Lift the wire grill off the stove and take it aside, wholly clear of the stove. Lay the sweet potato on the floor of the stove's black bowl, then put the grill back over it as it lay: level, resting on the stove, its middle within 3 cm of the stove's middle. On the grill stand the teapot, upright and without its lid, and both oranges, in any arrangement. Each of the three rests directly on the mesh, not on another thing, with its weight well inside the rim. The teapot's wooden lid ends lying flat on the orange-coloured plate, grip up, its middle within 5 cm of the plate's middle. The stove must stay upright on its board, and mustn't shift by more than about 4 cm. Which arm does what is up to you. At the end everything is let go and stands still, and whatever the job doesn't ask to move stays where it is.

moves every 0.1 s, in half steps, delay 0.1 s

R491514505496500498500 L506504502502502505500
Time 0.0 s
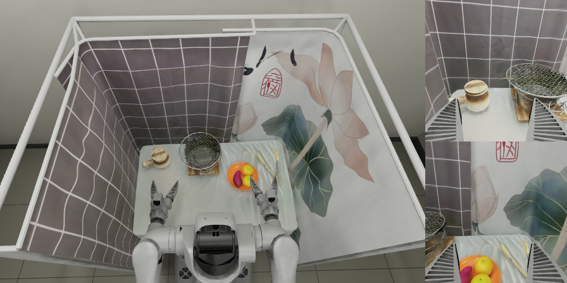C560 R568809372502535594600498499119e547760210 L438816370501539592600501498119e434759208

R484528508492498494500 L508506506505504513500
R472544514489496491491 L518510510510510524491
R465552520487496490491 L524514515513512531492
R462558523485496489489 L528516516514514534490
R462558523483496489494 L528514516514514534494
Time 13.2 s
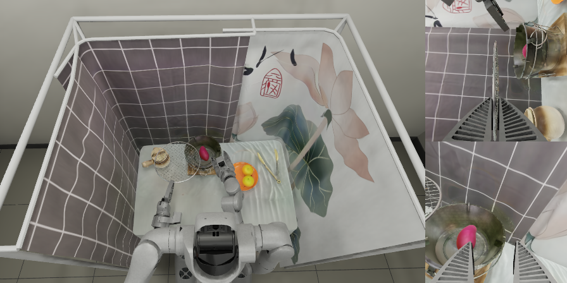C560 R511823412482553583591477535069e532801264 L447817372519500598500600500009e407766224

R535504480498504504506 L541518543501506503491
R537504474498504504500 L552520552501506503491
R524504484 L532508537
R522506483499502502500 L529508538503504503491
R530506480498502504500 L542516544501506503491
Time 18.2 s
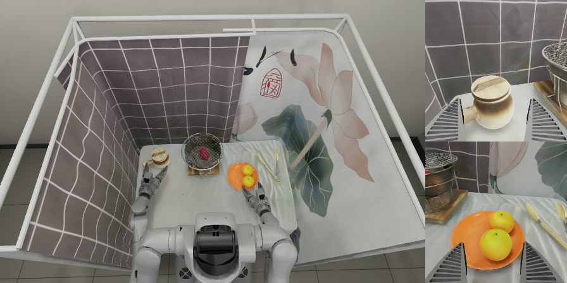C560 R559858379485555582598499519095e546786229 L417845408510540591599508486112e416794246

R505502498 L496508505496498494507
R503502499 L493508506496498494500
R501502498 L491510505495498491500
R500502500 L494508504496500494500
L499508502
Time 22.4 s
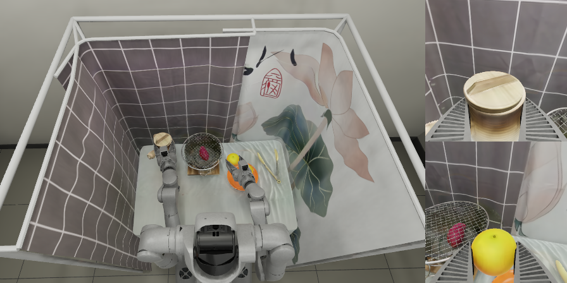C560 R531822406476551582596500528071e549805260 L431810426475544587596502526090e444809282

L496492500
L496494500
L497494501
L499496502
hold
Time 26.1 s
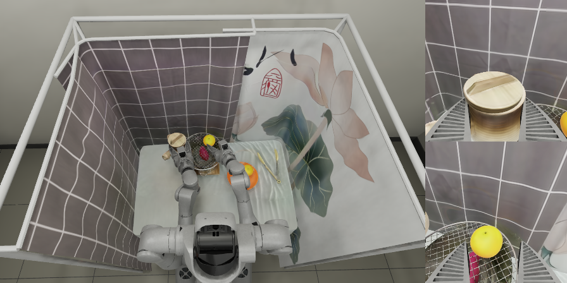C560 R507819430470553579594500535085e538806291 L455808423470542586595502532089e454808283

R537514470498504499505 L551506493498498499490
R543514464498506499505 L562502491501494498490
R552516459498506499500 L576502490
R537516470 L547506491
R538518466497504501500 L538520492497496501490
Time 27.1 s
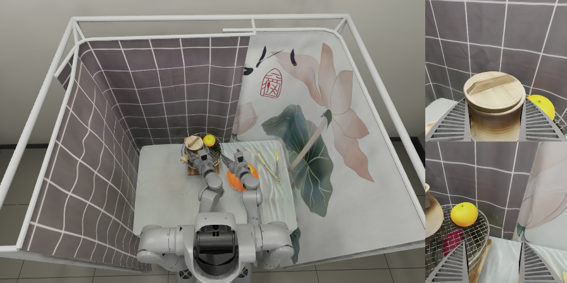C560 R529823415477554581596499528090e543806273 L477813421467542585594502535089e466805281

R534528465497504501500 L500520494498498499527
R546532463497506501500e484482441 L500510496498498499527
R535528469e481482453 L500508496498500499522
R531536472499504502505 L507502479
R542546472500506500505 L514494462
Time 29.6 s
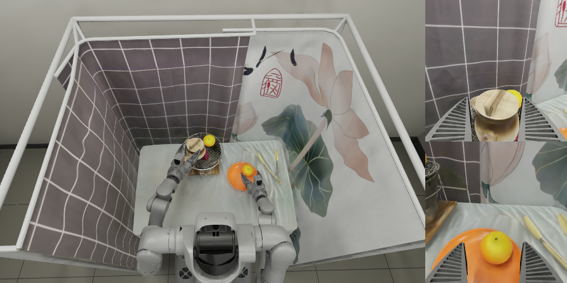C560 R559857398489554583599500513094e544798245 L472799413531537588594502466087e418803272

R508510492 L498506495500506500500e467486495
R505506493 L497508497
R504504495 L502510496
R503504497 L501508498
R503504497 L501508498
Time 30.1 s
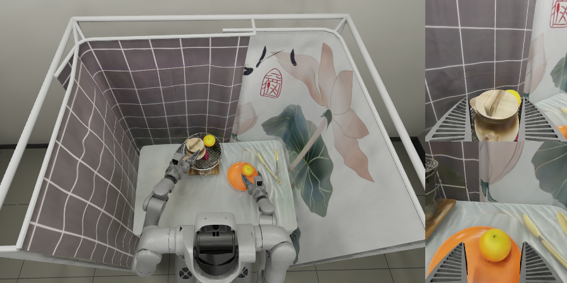C560 R560858397489554583599499513094e545798245 L472799412534537587593502463087e413801271

R502502496 L502506496
L502504496
hold
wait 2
R498514514
R496528531
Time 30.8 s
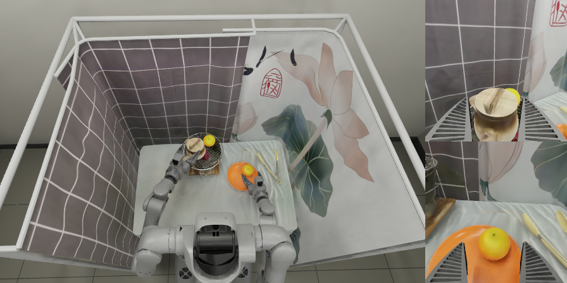C560 R561859397489555583599499513094e545798246 L472800412534537586593502463087e413801271

R494538550
R492540562
R491526546
R493516538 Le486494507
R492518534 Le484492508
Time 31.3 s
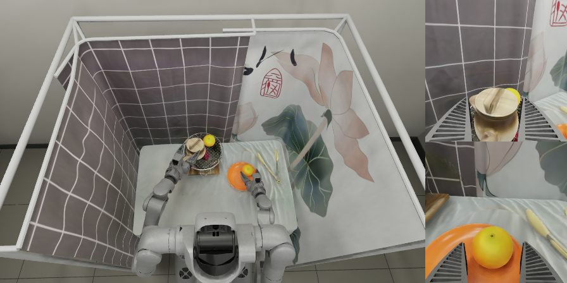C560 R560869406489555583599500513094e546802254 L472800412534537586593501463087e413801271

R494510526502500501467
R494498515502500501467
R496496509500500500484 L505504513498500499482
R497496507500500500493 L511506524500500500482
R495476507502498501493 L519510536500500500471e490500544
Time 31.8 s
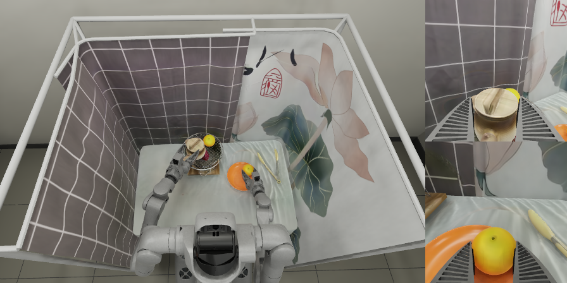C560 R560871409489555583599500513068e546803257 L473801413534538586593501463072e411800273

R496454505502498501493 L519514547500500500481e490500550
R493438501500496500490 L515510537502500501487
R490434498500494500490 L509502525
R487430499500494500490 L503504519
R491460496 L499500513
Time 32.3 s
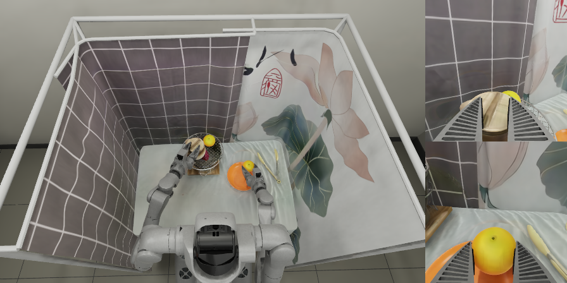C560 R559857410487553584599500515068e547803257 L477805420534538586593501462044e411801280

R483460499500496500490e513502499 L497498507500500500460
R472446504500494500490e516504504 L497496503500500500460e485492509
R471432507501494498490 L499498502500500500476e484492506
R480452507 L499500502499500502491
R474456511502496501490 L499500502500500500491
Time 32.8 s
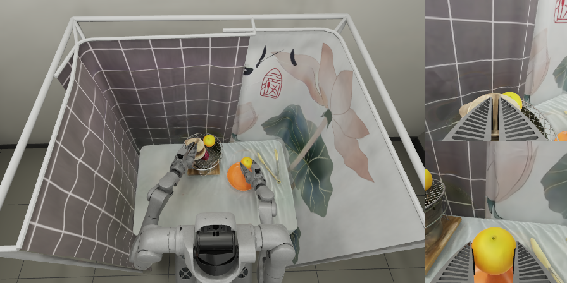C560 R554844411485553583598500518068e550804258 L477804422534537586593502463009e409800281

R460450512502494501490 L500500500500500500491
R454436516502494501490
R471458512500496500504
R471460512503498499490 L500488500
R465460511503496499493 L500478500e489494511
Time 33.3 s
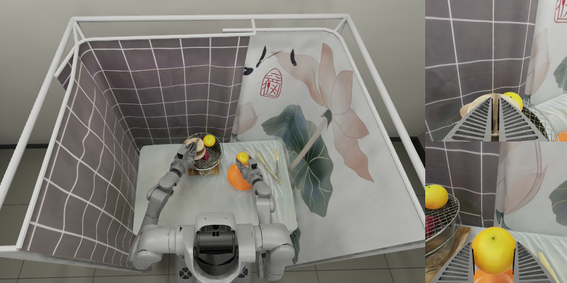C560 R545833413481552583598500522068e550806263 L477804422534538586593502463009e409800282

R467458512502496501493 L500470500503500499491e487492510
R476466511500498500493 L497474501
R479472509 L500480500
R491482507 L500486500
R484476508501498498490 L499474502508500497491
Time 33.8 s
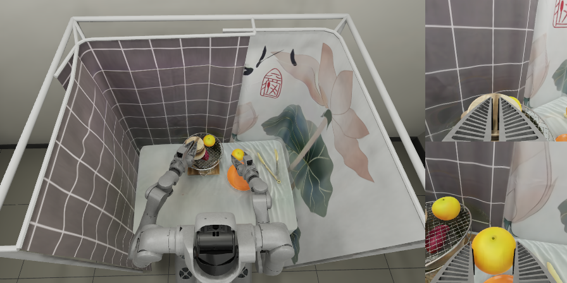C560 R539826415479552583597500524068e549807269 L477799421534537586593501463009e407799284

R472466510 L499460502513500495491e480488481
R481472509 L498472499510498498491e482490486
R497486507502498501504 L499490497
R501498503 L503498497
R501498503500500500490 L503498499
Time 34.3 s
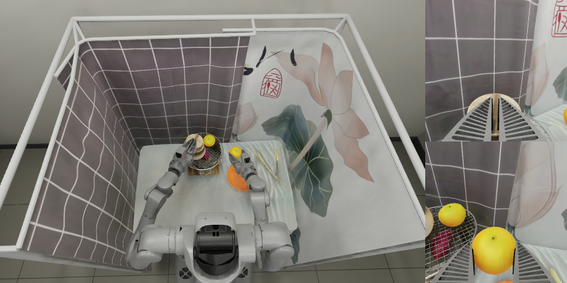C560 R536822416478551583597500525068e549808272 L477795422534531589593502464009e406798282

L503498499
R498500499500500500504
hold
R498500499500500500490
hold
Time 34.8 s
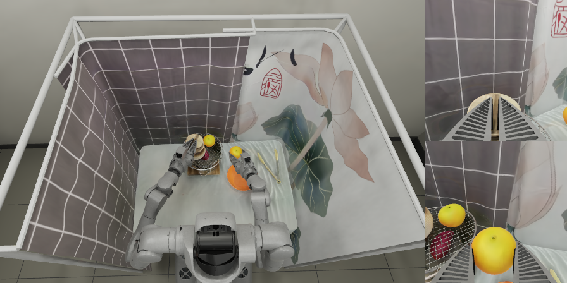C560 R536821416478551583597500525068e549808273 L477794422534531589593502464009e406798282

R500500500500500500504
hold
R503500499500500500490
R488500502500494500490
R475502503500488500504
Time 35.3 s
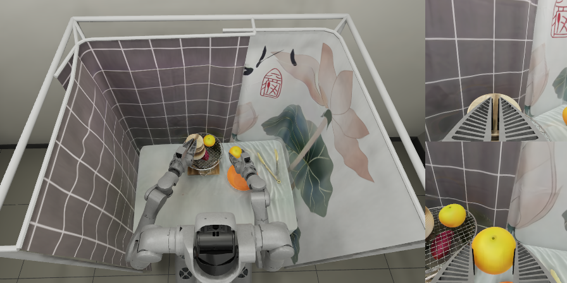C560 R535822416478552583597500526068e550808273 L477794422534531589593502463009e406798282

R452502506498478499500
R435498510499470497490
R428498511499466497490
R424500511499464497504
R455498509501478498500 Le488492504
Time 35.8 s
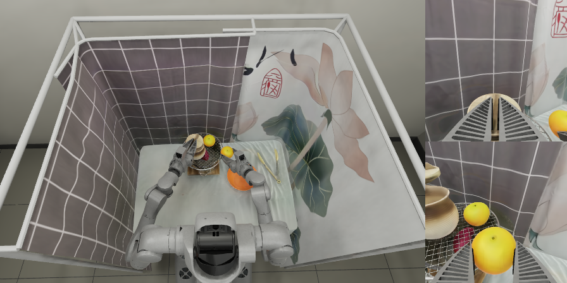C560 R519823417458554573587500549068e559809282 L477794422534531589593502463009e405798282

R456494512501478498500 Le486492503
R433498509498470499490
R454494511500478500490
R468510515503486499504
R459530515500486500500
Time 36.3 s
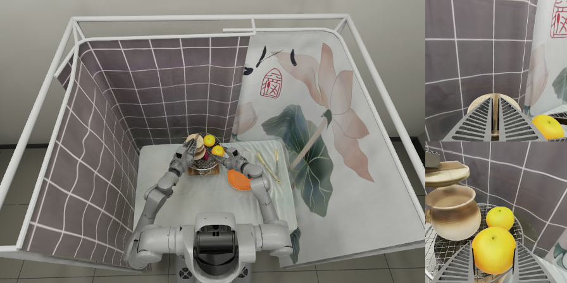C560 R508824420447554565578500563068e565808291 L477794422534531589593502463009e404797282

R464534513500488500500
R481528514
R491516507500498500519
R497504503500500500519
R505486493500500500514 Le490492502
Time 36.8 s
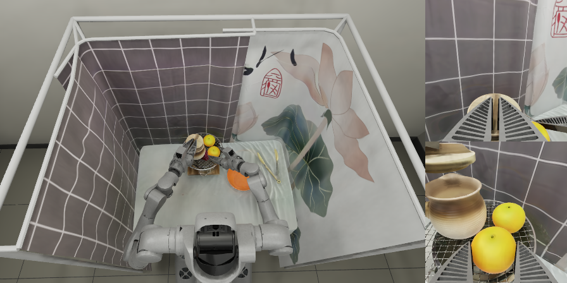C560 R503831422444555562574500567078e565808292 L477794422534531589593502463009e404797282

R513474484 Le488492504
R529466473
R538466462499502502500e510502472
R543470453501504503500e508502456
R545474449501506503500
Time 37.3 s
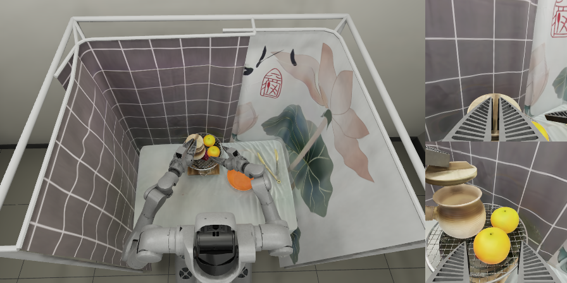C560 R509822417445553564575499566086e567808289 L477795422534531589593502463009e403796282

R528490464
R531500461499506502500
R547500455503512503500
R533502464501508503500
R533506464502508501505
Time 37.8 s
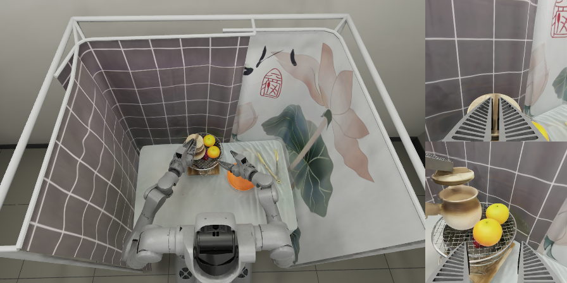C560 R519819408448551569579499561086e567808275 L477794422534531589593502463009e402796283

R549500460504512502505
R556502450503514503500 L522500494500502500491
R554506449503514503500 L543502490500504500491
R544506458503512503500 L558502485500506500491
R535506463503510503500 L561504484499504502491
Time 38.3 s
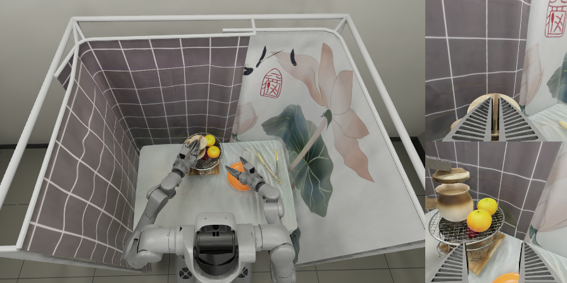C560 R532819397456547576586498551090e563803255 L485795419537531587592501461009e404797285

R533502468503508503500 L565504484499504502491
R520504478 L540498493e509504525
R517504479499506502500 L538498492501502503491e509502525
R525500478502508501500 L557502487499504502491
R532500475504508502500 L567504485499506502491
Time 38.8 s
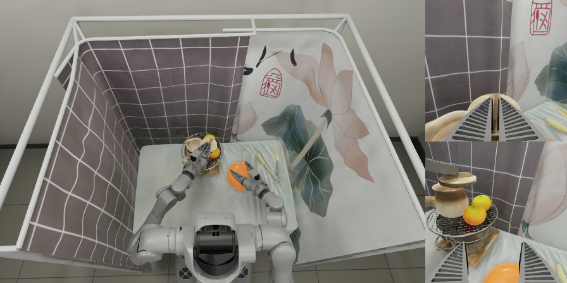C560 R539819392460545580589498546090e559798243 L500797415540533585590501457009e409799291

R521502481 L540502493
R519502480499506502505 L540504493501502503491
R525500478501506503505 L555508488499504502491
R530500476504508502500 L566510487
R519502480 L539504495499502502491
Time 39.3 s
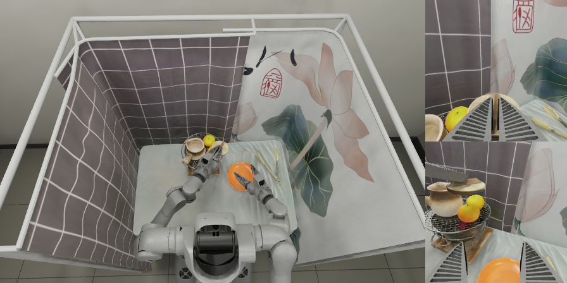C560 R544818387463543582591498541094e555793236 L514798412544533584588501453009e415802296

R521504481499504502500 L539512495499504502491e509500519
R526502480501506503500 L550524489499504502491e509500519
R525500476502506501500 L563530483500506500491
R519502482 L535516495
R518502484501506503500 L528526496501504503491
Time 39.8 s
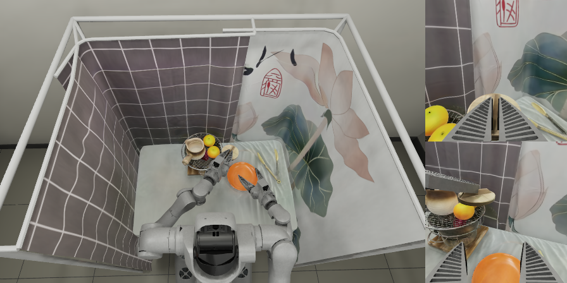C560 R550819382467542585593498537094e550787229 L528804408547534581586501449009e419803300

R521498481503506503500 L536542491501504503491
R529502477502508501500 L544554488499506502491
R520504484 L528536495
R520502484502504501500e507480479 L519540497500504500491
R523500481502504501500e508476475 L522554494
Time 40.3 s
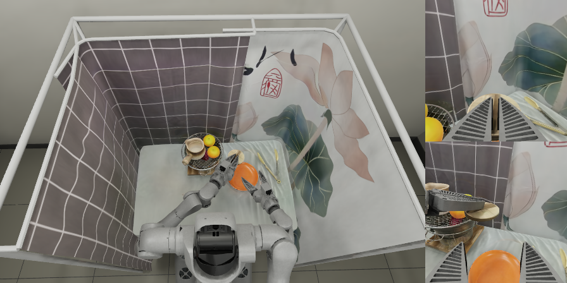C560 R554818379470540587594498533094e547782225 L536813405550535579584501446009e420803301

R525504478500506500500 L524570490499504502491
R517504485 L514550493
R519502486501504503500 L510550496499504502492
R520500484502504501500e510476480 L516560492499506502491
R521502481502506501500e513470475 L517574490499506502491e504506484
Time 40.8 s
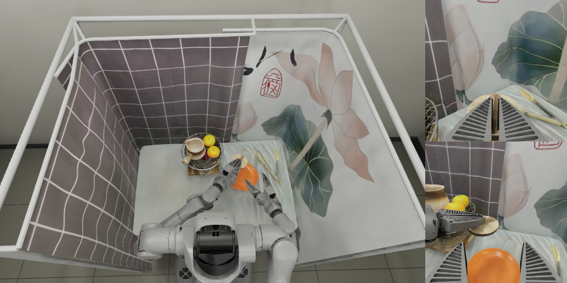C560 R559818376474538589596499529094e547778221 L542826403553536577582501443009e420803300

R515504485 L509550495e506506485
R515504485 L514552488497502501492
R518500484502504501500 L520560489499504502492
R519502482 L520572489499506502492
R514502486e515480485 L512548496
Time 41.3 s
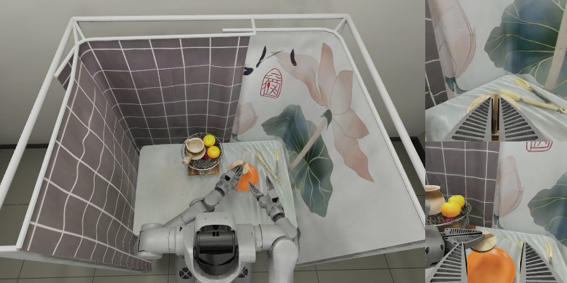C560 R564818372477537590597499525094e548772217 L546844400556537574579501439009e421804299

R514502488499504502505e520478483 L512544496502504501492
R514502486500504500505 L518554494500506500492
R516502483502504501500 L518570493
R512500488 L512540498e518506494
R514500488e512482488 L510542498502502501492
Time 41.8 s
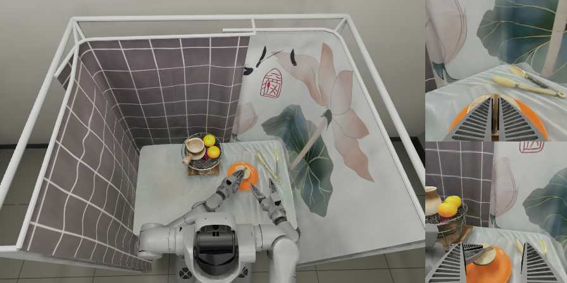C560 R567818369479536591597499523098e548769215 L549856399558538572577501437009e424804300

R514500488502504501500e514480486 L510558496
R510502491 L507550494
R506502492 L504532500
R508500492 L504532502500502500492
R510500491500502500500 L504524500500502500522
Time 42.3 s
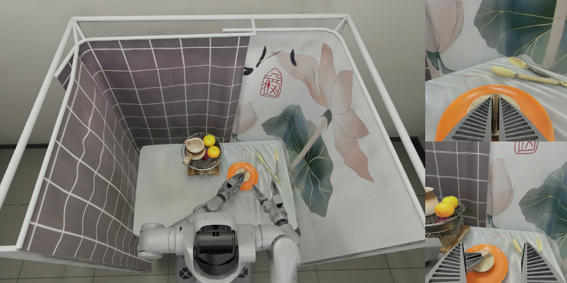C560 R569818367481535592598499520098e550766213 L550867399559538572577501436009e427805300

R508500490 L504504502502502501522
R508500490e511484489 L499482493502502501522
R508500490502502501500e515484491 L490468487502502501506
R508502492 L483464480500500500510
R504502495 L481468477499500502508e475500466
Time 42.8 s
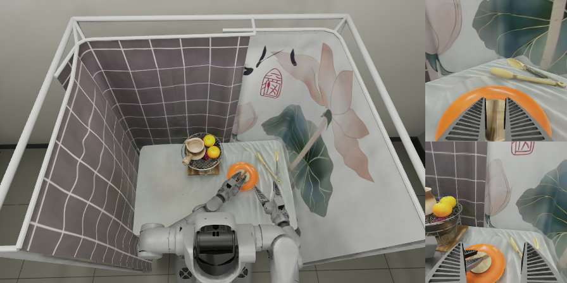C560 R571818366483534592598499519098e551764211 L550864398560537571576502435034e426805299

L484474476497500501505e481500468
R501498498 L488480478
R503498499 L490484483
L493494491
R501500498 L493496491
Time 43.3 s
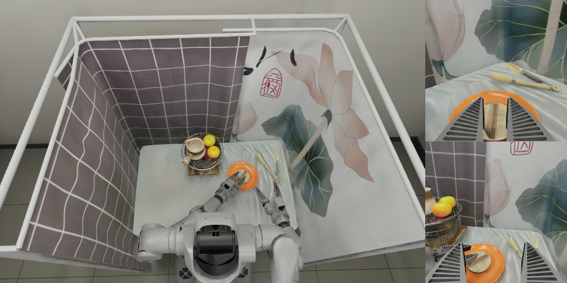C560 R572818365483534592598499518098e551763211 L547857394560537571576501435039e421804294

R501500498499502502500e509492495 L492496492
Re509490495 L493494491
R499500497 L495496491
L494496493
R501498498 L494496493
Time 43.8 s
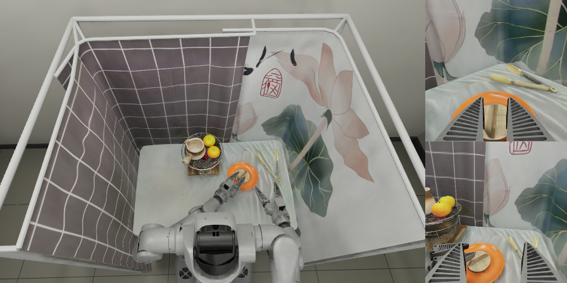C560 R572818365483535592598500518098e552762211 L546855393560537571576501435039e420804293

L492496492
L494500493
L495504496
L497506497
L499504497
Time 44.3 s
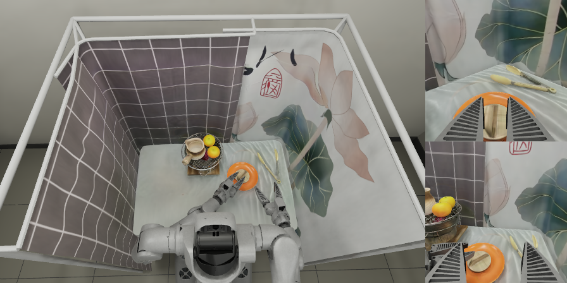C560 R572818365483534592598500518098e552762210 L545854392560537571576501435039e419804292

hold
hold
hold
hold
hold
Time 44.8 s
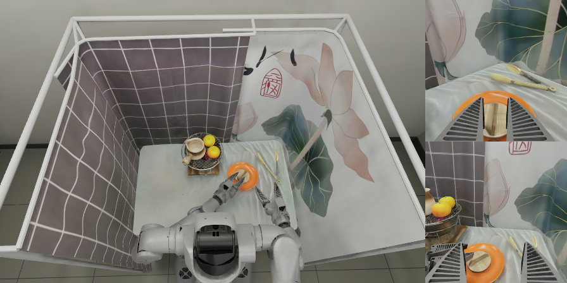C560 R572818365483534592598500518098e552762210 L545854392559538571576501435039e419804292

hold
hold
hold
hold
hold
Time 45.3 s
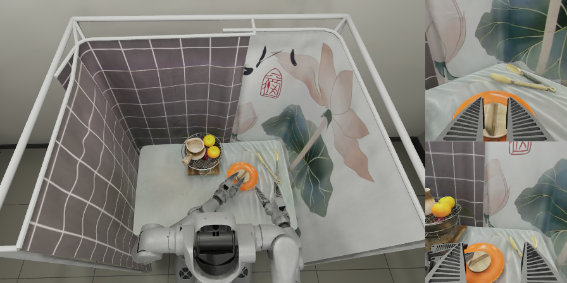C560 R572818365483534592598500518098e552762210 L545854392559538571576501435039e419804292

hold
hold
hold
hold
hold
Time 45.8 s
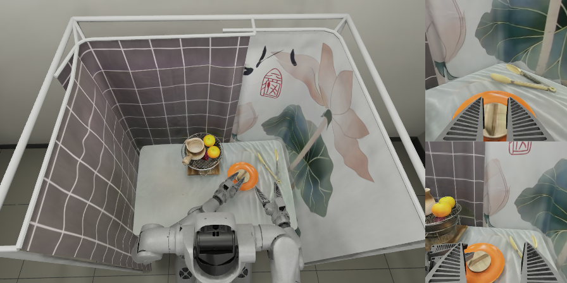C560 R572818365483534592598500518098e552762210 L545854392559538571576501435039e419804292

done
